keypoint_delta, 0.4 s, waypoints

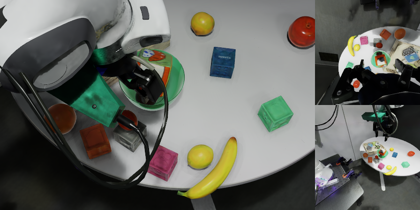R -55 670 384, 9 99 11, -83 2 56, 84. Camera 1003, 0 89 46, 100 0 0

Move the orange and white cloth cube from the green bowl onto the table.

R567572641466511487446493447
